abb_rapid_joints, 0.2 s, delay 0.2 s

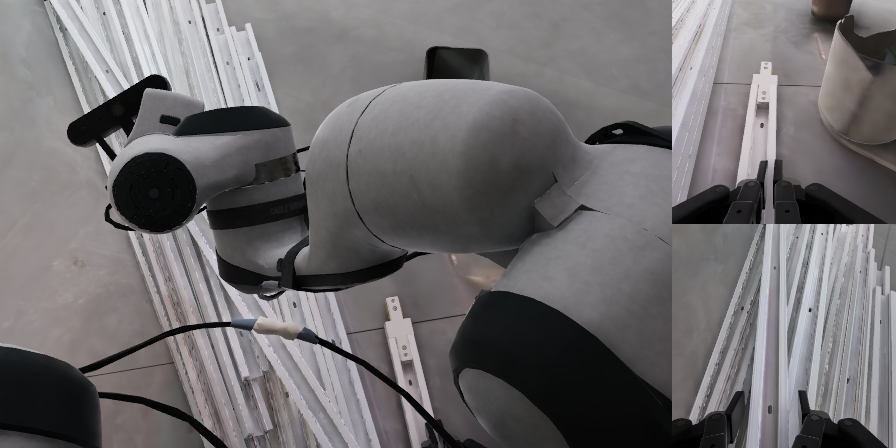R joints 44 44 7 -93 -68 160 69, 515 222 79, 56 25 -79, 58 -80 15, 48. L joints -84 37 -5 -113 62 117 -149, 193 -144 22, 76 17 -63, 23 -97 2, 9. Camera 47 -35 883, 43 2 -90, 6 -100 0
T_ROB_R: MoveAbsJ [44.3,43.6,6.6,-93.4,-67.7,160.4,69.3], vmax, fine, tool0;
T_ROB_R: g_MoveTo 48.5;
T_ROB_L: MoveAbsJ [-83.6,37.4,-4.9,-112.9,62.4,116.6,-149.2], vmax, fine, tool0;
T_ROB_L: g_MoveTo 8.5;

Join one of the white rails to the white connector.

T_ROB_R: MoveAbsJ [45.0,44.1,5.7,-93.3,-67.7,161.0,69.8], vmax, fine, tool0;
T_ROB_R: g_MoveTo 48.1;
T_ROB_L: g_MoveTo 0.0;
